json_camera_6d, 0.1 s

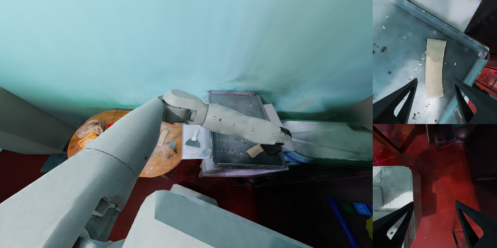R 404 818 858, 12 21 97, 94 28 -18, 89. L 439 128 640, 31 37 88, 45 76 -48, 74. Base. Head 18 58. Camera 925, -1 -53 -85
{"right": {"position": [0.404, 0.818, 0.858], "rotation": [0.312, -0.935, 0.167, 0.942, 0.282, -0.182], "gripper": 0.089}, "left": {"position": [0.439, 0.128, 0.640], "rotation": [0.838, -0.542, -0.072, 0.448, 0.756, -0.477], "gripper": 0.074}, "base": [0.000, 0.000, 0.000], "head": [0.314, 1.018]}

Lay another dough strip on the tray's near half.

{"right": {"position": [0.404, 0.818, 0.858], "rotation": [0.312, -0.935, 0.168, 0.942, 0.282, -0.181], "gripper": 0.089}, "left": {"position": [0.416, 0.109, 0.635], "rotation": [0.835, -0.544, -0.081, 0.451, 0.760, -0.468], "gripper": 0.075}, "base": [0.000, 0.000, 0.001], "head": [0.313, 1.019]}
